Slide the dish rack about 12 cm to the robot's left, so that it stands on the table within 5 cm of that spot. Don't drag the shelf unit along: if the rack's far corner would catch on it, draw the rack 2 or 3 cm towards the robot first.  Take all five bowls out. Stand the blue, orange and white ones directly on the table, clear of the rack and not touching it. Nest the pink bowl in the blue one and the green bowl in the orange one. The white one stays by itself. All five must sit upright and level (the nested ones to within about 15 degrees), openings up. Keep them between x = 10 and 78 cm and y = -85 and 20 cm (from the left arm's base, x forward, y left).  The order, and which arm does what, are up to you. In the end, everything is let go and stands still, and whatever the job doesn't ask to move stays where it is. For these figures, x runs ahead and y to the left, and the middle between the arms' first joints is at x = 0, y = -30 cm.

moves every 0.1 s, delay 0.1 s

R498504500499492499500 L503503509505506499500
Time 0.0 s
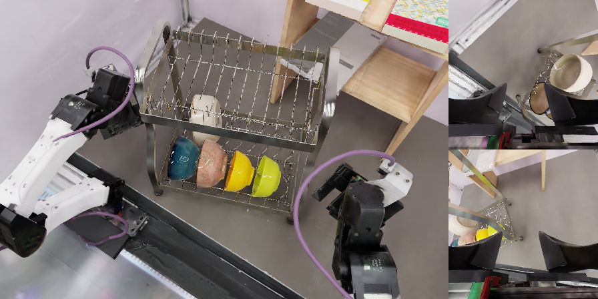C559 R565685334535546582581530449085 L441703393505574567594473523085

R496508501499484498500 L506506519511512497500
R494513501499476496500 L510508526516518496494
R492512502501471495500 L514502532521522495494
R487506505503467494495 L520495535525526495489
R484503507505465494495 L523491535527527496493
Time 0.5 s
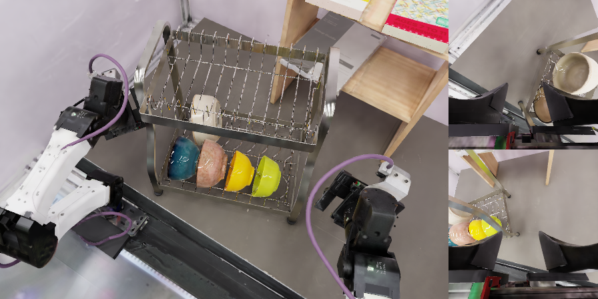C559 R566692332522551583588526460085 L441710398514569571595469511079

R483502507506464493491 L523489534528527496489
R483505507507463493494 L524486533529527496493
R484507506507463494490 L523485532530527496489
R484507505508463494494 L522484530530527496493
R484508504509463494490 L522484527530527497491
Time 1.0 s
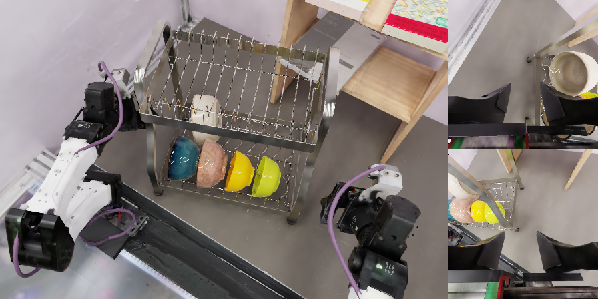C559 R564697333491550586597523496071 L446715407539550578591466477062

R484508503510463495494 L521482525531527497495
R484508502511464495490 L521480523532528497495
R484509500512464496493 L520479521533528497500
R482511499512465496490 L518477519533527498500
R482512497512465497494 L518476516534527499500
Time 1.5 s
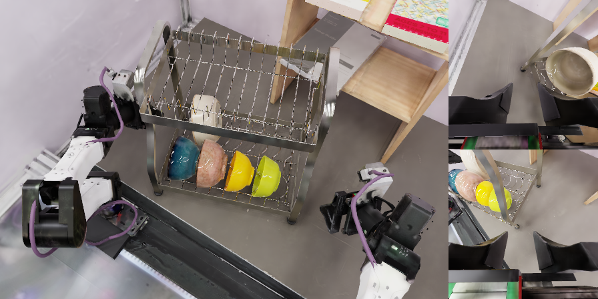C559 R562704334462547580593519533058 L451718414560532573579469448056

R481511498513466498493 L516474513535527499500
R481510498515466499500 L515474510536527500500
R483505501517469500500 L513474507535526500500
R484501502517472500500 L512475504533524501500
R486498502516477501500 L510476501530521501500
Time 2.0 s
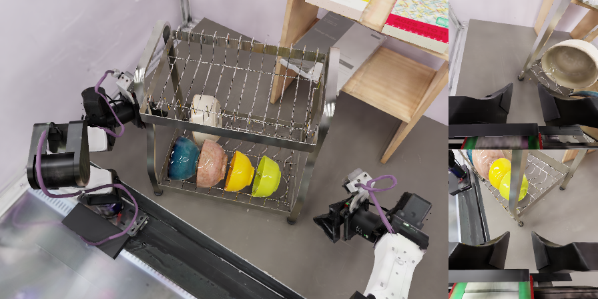C559 R557714333436542564574514565052 L455718418579513560562481424056

R487494501515481501500 L507477499525515502500
R487493501514485503500 L505479499519510502500
R487492501512487503500 L503482499514506502500
R488492502510489504500 L501487499510504502500
R489492503509489505500 L500490499507503501500
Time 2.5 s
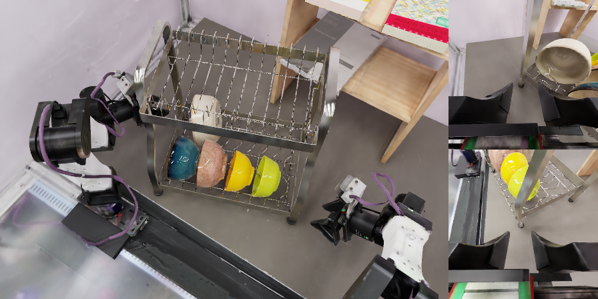C559 R556718333426538555561505579052 L457715417585504552552494415056

R489491503508490505500 L500491500506502501500
R490490503507493506500 L499492501506501501500
R491487502505496505500 L500494501504501501500
R492485502504498506500 L499496501
R493485502503499506500 L499498501
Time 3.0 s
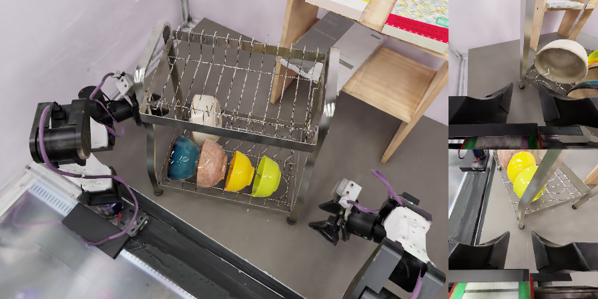C559 R555720334422536550554500584052 L457713417586502550550499414056

R494485502503500506500
R494485503502500506500
R495487503502500506500
R496491502501500504500
R497495500
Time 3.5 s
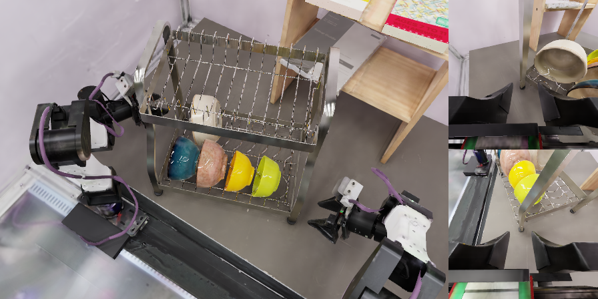C559 R553716335420531551554500584052 L457712417586502550550500414056

R498499499
hold
hold
R501502499
R501502499
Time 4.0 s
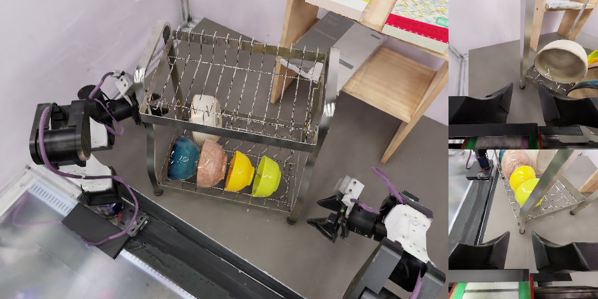C559 R553715334419530551554501584052 L457712417586503550550499414056

R501502499
R501502499
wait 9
R494504506500494500500 L509500506
R488507512500487500500 L518501511
R483509516500487500500 L525501515
R482507515501489499500 L526502515
R488503508502494498500 L516500512
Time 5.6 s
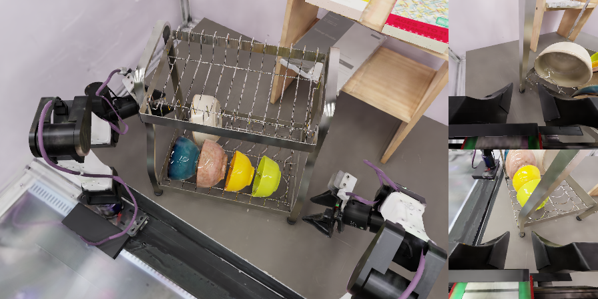C559 R548719338413529541544504590052 L463713420587504548548499413056

R492501509502498498500 L512499512501497499500
R493502509 L510499510501497499500
R492503509 L512499509
R493501506 L510498506
R494499506 L509497506
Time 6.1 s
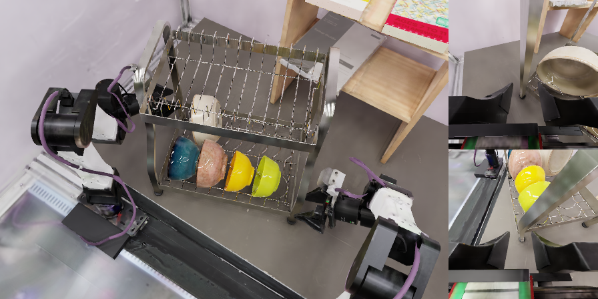C559 R545721340413530538541504591052 L467714423586504550550499414056

R494497506503501498500 L508498505
R492498505503501498500 L510499505
R492498505503501499500 L511499505
R494498506503501499500 L510499505
R497497506503501499500 L508498504
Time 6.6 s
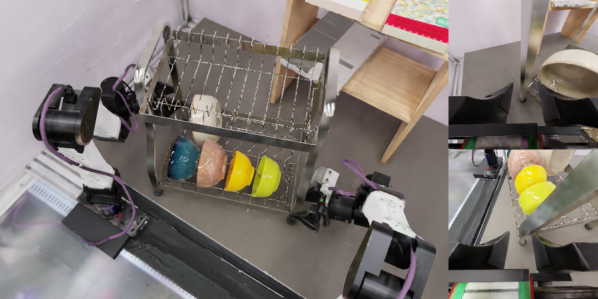C559 R542721340413531538542505591052 L469714425586504551551499414056

R498496504503501499500 L505498502
R498496503503500499500 L503498501
R498496502503500499500 L503498500
R498495501503500499460 L504498499501501499460
R499495501503500499460 L504498499501501499460
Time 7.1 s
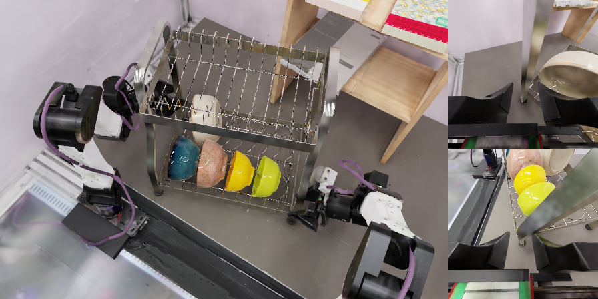C559 R542722341413531539542505591041 L470714426586504551551499414046

R499496501503500499460 L503498499501501499460
R499496500503500499484 L501499501500500499479
R499496500503500499485 L500499501500499499479
R499496501504499499485 L500499501500499499479
R500496503504499499490
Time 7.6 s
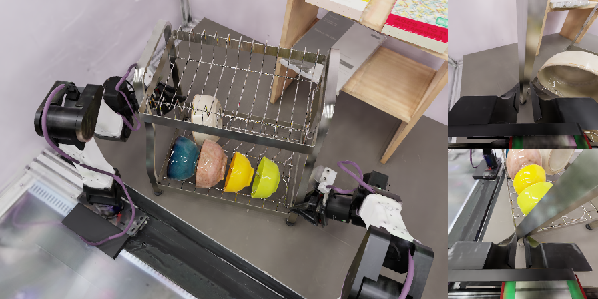C559 R541721340413531539543507590016 L471714425587503550550501413021

R501497504505499499490 L499499501
R501497504504499499490 L499499501
R501497504504499499490
R501497504504499499490
R501497504504499499490
R501497504504499499490
R501497504504499499490
R501497504504499499490 L499499501
R501497504504499499490
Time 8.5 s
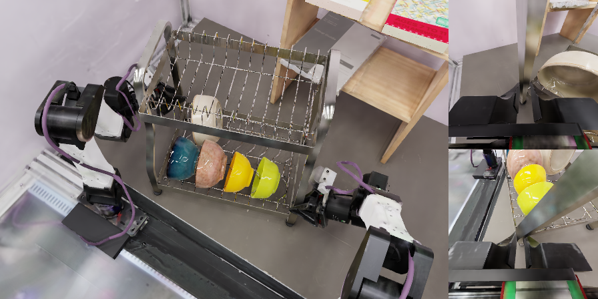C559 R541721340413531539543506590016 L471714425587503550550501413021

R501497505504500499490 L498499501
R501497505503500499490 L498499501
R501497505503500499490
R501494506503500499490 L501495502
R501491506503500499490 L502492504499501500490
R500490507503501499490 L505491509499502500490
R500490509503501499490 L508490514499503500490
R499490510503502499490 L511490518500504500490
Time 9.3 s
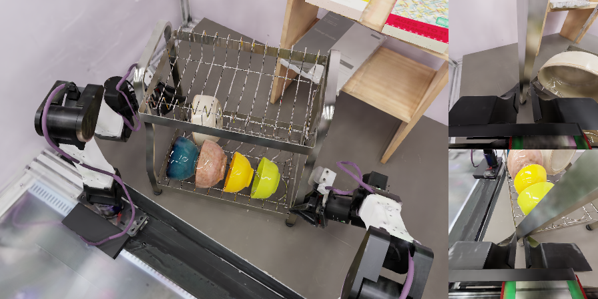C559 R541721340413532539542506590016 L471714426587504550550499413022

R499490511503503500490 L513490520501505500490
R499490511503503500490 L514490520502506499490
R499490510503504501490 L514490519502507499490
R499490509503504501490 L515490518503507500490
R498491508503504501490 L515491517503508500490
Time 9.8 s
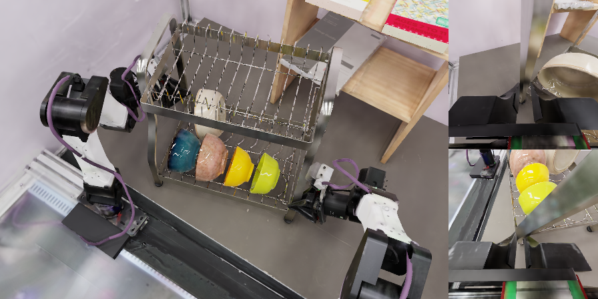C559 R540721343415533540544505590015 L475714432588504547547498412022

R498491508503504502490 L515491516503508500490
R498491508503504502490 L515491516503508500490
R498491509504504502490 L515491516503508500490
R499490509503504502490 L515491516503509500490
R499490509504504502490 L515491515503509500490
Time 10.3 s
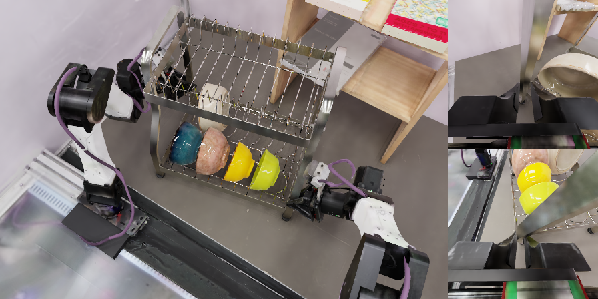C559 R539722344416534542546505588015 L479714438591504542542497410023

R499490509504504502490 L515491515503509500490
R499490509504504502490 L516492514503509500490
R499490509504504502490 L516492514503509501490
R500490510504504502490 L516492514503509501490
R500490510504504501490 L515492513503509501490
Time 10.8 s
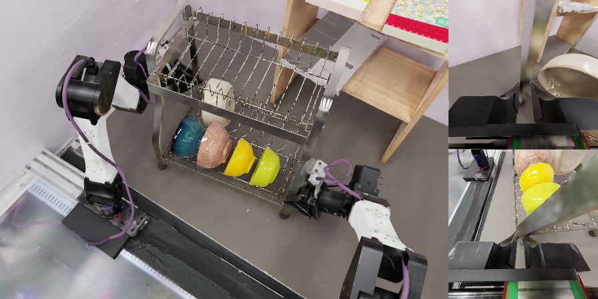C559 R538722346417533544548505587014 L484714443593503537537497407023

R500490510504504501490 L515492513503509501490
R500490510504504501490 L515492513503509501490
R500491510504504501490 L516492513503509500490
R501491511504505501490 L516493512503509500490
R501490511504505501490 L516493512503509500490
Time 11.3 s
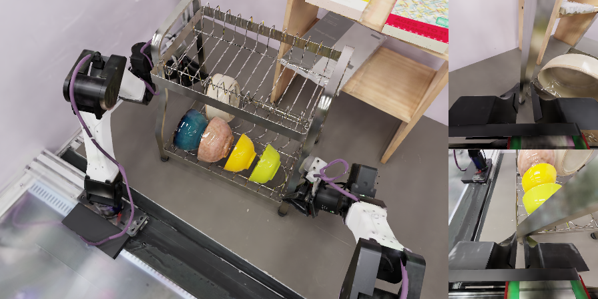C559 R537721348417533545550506586013 L489713448595503531532496405023

R501490511504505501490 L515493512503509501490
R501491511504505501490 L515493511503509501490
R501491511504505501490 L515493511503509501490
R501491511504505500490 L515493510503508501490
R501491510504505500490 L516493510503509501490
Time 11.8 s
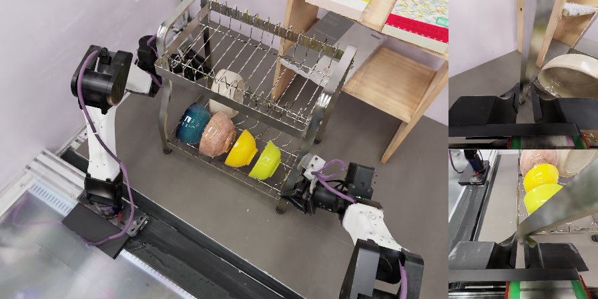C559 R537721349418533547552506585013 L493713452596503527527496404023

R501491510504505500490 L516494510503508501490
R501491511504505500490 L516494509503509501490
R502491511504505500490 L515494509503508501490
R502491511504505500490 L515494508503508501490
R502492509504505500490 L511495506503507501490
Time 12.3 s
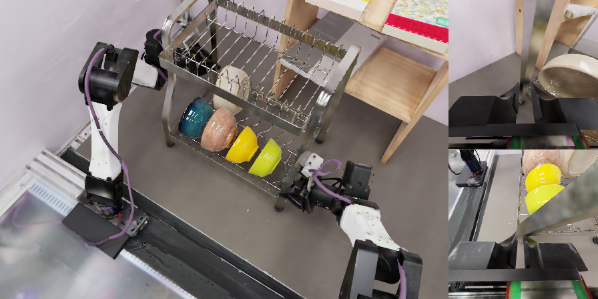C559 R536721351420533549554506584012 L498713456598502521521496402023

R502492508504504501490 L508495503503506501490
R502494507504504501490 L504498500503505501490
R502496506504503501490 L503501499503505501490
R503499506504503501490 L503503499503505501490
R503503506504503501490 L503506499503505501490
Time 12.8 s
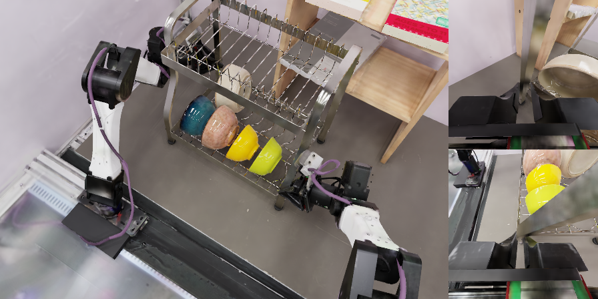C559 R536721352420533550555505584012 L499713457598502520520497402023

R503502506504503501490 L503506499503505501523
R503502506503503500490 L503506499502505502523
R504502506503503500490 L502506498502505502522
R504502506502503500490 L502507496503506503500
R504502506502503500490 L502509493503507503500
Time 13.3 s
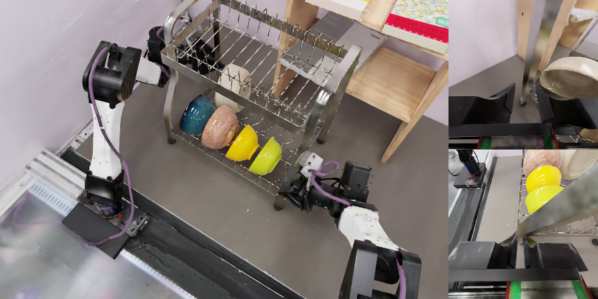C559 R535721352420532550554505584012 L500713459598500522522496403045

R504502506502503500490 L502510493503507503500
R504502506502503500490 L502510493503507503500
R504502506502503499490 L488509491502506503500
R504502506502503499490 L473507489502505503500
R505502505501503498490 L460502487499503502500
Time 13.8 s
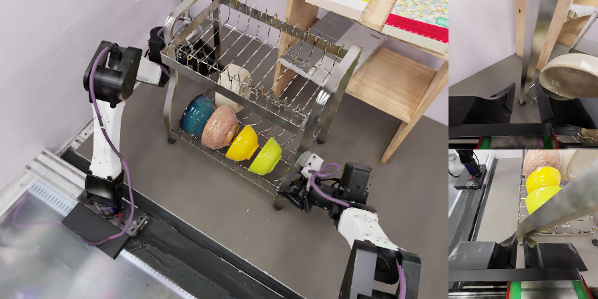C559 R535721352419530551555505584012 L499714458598502517517497402045

R505502505501503498490 L450500484496501502500
R505502505501502498490 L461494483496501501500
R504502504501502498490 L475486480492502501500
R504502504 L486485477487502502500
R503502504 L490489473480501503500
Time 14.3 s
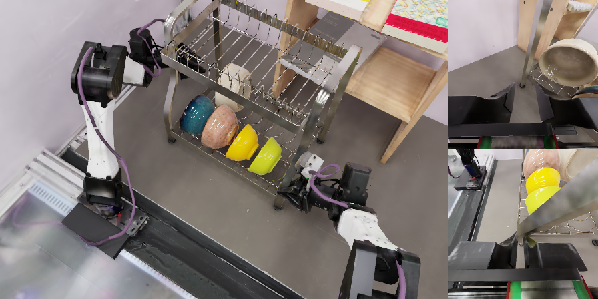C559 R535721352419529551555505583012 L485716457598505520520489403045

R503502504 L490493471475500504500
R503502504 L490496471472499504500
R503502503 L490499472470498504500
R502501503 L490499473470497505500
R502501502 L491496475470497505500
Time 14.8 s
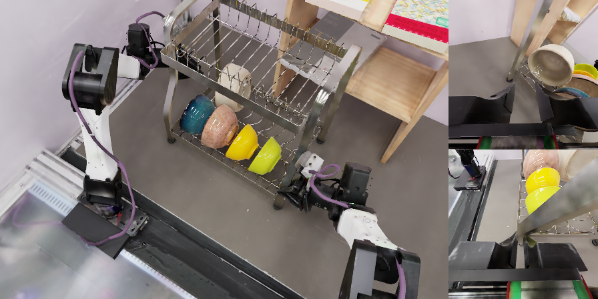C559 R535721352419529552555505583012 L483715449597516517522460411045

R502501502 L492491477472496505500
R502501502 L492487479473496505500
R502501502 L492487478473496505500
R502501502 L493487478473496505500
R502501502 L493488477472496505500
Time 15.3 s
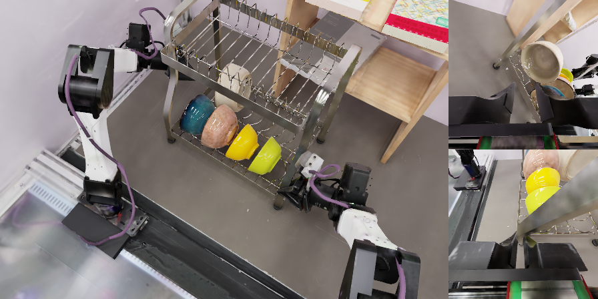C559 R535721352419529552555504583012 L482715443595527513528434430045

R502501502 L493488476472496505500
R502501502 L494487476472496506500
R502501502 L494486476473496506500
R502501502 L495486475473497506500
R502501502 L495488474472497505500
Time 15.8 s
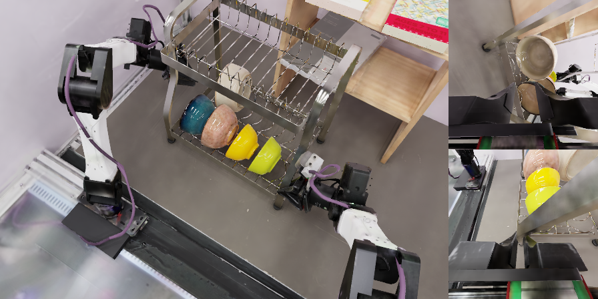C559 R535721352419529552555504583012 L480714438593536508535419453045

R502501502 L495489474471497505500
R502501502 L495491474471497505500
R502501502 L496493474470497506500
R502501502 L496496475469497506500
R502501502 L497499479475498504500
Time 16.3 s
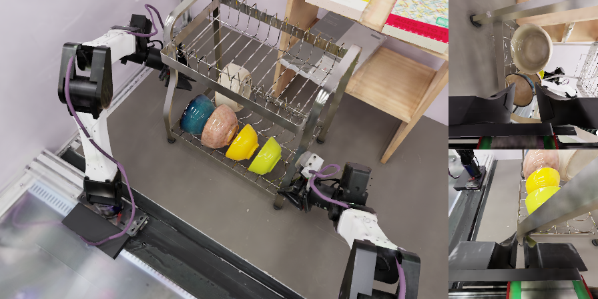C559 R535721352419529552555504583012 L479710431590544499543411483045

R502501502 L496499480477498504500
R502501502 L497498481479499504500
R502501502 L497496483480499503500
R502501502 L497496483479499503500
R502501502 L497496482478498503500
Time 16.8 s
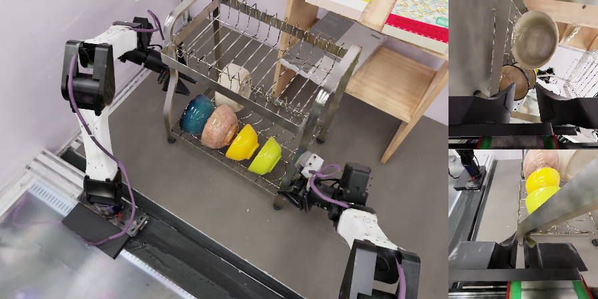C559 R535721352419529552555504583012 L478710427588547491547412503045

R502501502 L497496482478498504500
R502501502 L497495485483499503500
R502501502 L498496489488499502500
R502501502 L498496491492500500500
R502501502 L499497493494500500500
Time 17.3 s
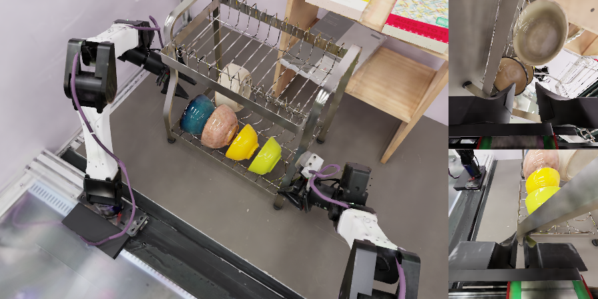C559 R535721352419529552555504583012 L478710424586548485550415518045

R502501502 L499497494495500500500
R502501502 L499497495496500500500
R502501502 L499497496497500499500
R502501502 L499498497
R502501502 L500498499
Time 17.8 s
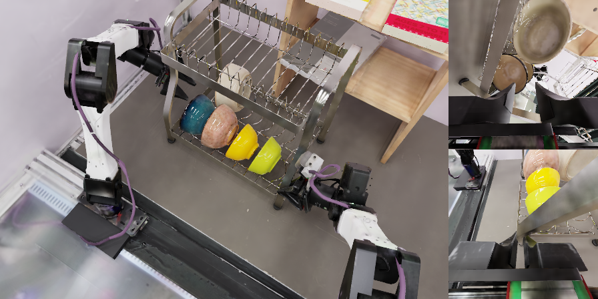C559 R535721352419529552555504583012 L477710423586548483551416521045

R502501502
R502501502
R502501502
R502501502 L506501496
R502501502 L512502492501501499500
R502501502 L517504490
R502501502 L521505488
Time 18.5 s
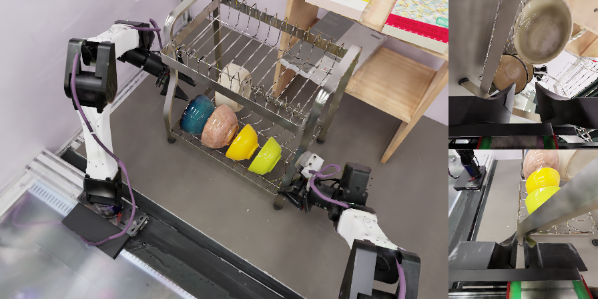C559 R535721352419529552555504583012 L478711422586548482551417522045

R502501502 L523503488
R502501502 L522500491
R502501502 L520498493503500498500
R502501502 L518497495504499498500
R502501502 L513496496503499498500
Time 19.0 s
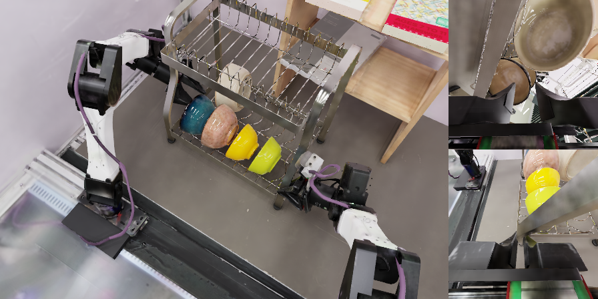C559 R535721352419529552555504583012 L485715419585548480552417523045

R502501502 L509495496503499498500
R502501502 L505492497503499498460
R502501502 L504492496503500498460
R502501502 L503492495503500499466
R502501502 L499501496504501503492
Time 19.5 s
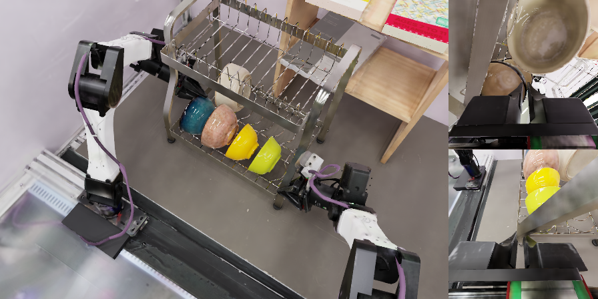C559 R535721352420529552555504583012 L488713419588544480548416525008

R502501502 L499503498506501503494
R502501502 L499504498506501503494
R502501502 L498504499506501503494
R502501501 L493501504501498496494
R502501502 L488499508496495490494
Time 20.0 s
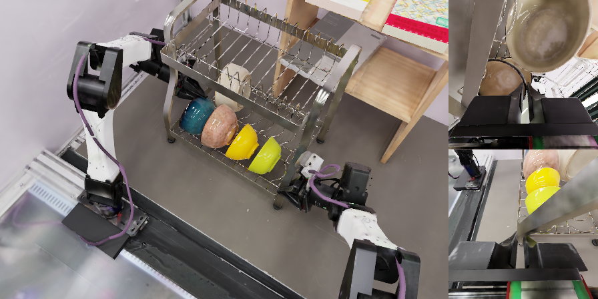C559 R535721352420529552555504583012 L488712418588544481548416525007

R502501502 L484497511493493484494
R502501501 L482495513489492480494
R502501501 L483492514487492479494
R502501501 L483490514484492477494
R502501501 L489488509486494480494
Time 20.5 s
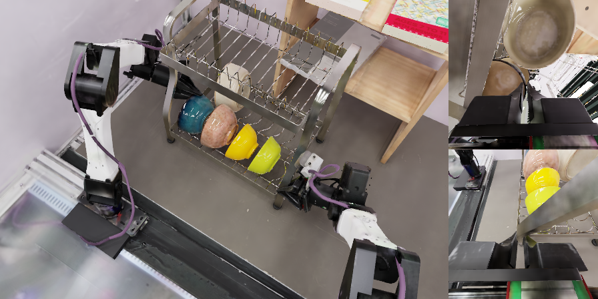C559 R535721353419529552555504583012 L484711420595528485531411532006

R502501501 L494486505487495483494
R502501501 L501485500489497487494
R502501501 L506483496490499490494
R502501501 L507483496492501493494
R502501501 L508482494492502493494
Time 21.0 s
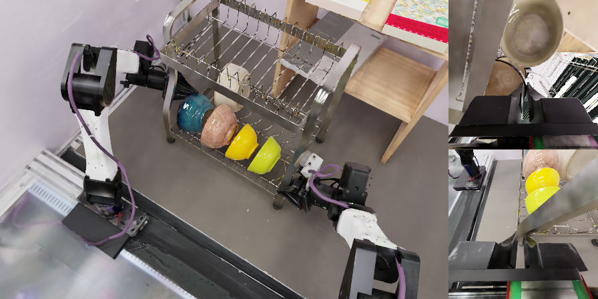C559 R535721353419529552555504583012 L483711421598518489521409537006

R502501501 L508481494492502494494
R502501501 L507481492492502494494
R502501501 L506480494493503494494
R502501501 L505479494493503494494
R502501501 L505480493493504495494
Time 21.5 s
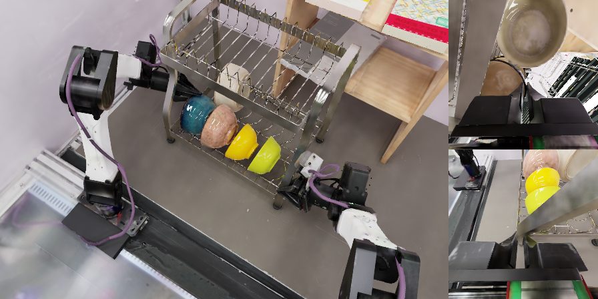C559 R535721353419529552555504583012 L485710419598518489521410538006

L506479492494504496494
L505480492493504496494
L503480494493503495494
L502481495493503495494
L501482497493503495494
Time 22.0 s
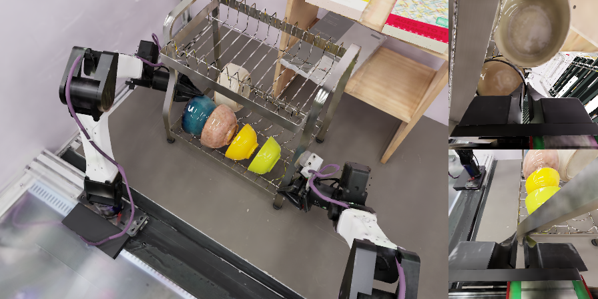C559 R535721353419529552555504583012 L486710418597519488522410537006

L501482497493503495494
L501482497493503495494
L502483498494502494494
L501484499496502494494
L501486499497502494494
